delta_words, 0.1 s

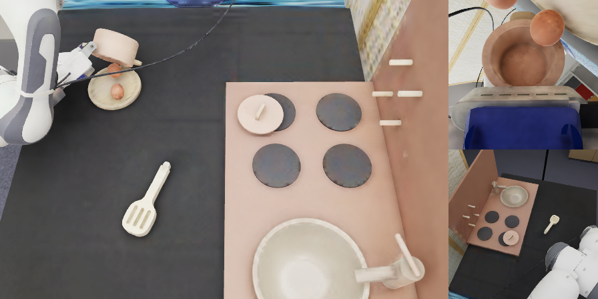R -326 650 604, 63 -8 77, -58 61 54, 39. Camera 758, -2 89 46, 100 2 0

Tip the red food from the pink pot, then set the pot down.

R right 2 down 4 near 9 tipaway 5 ccw 3 tipleft 3 close 39
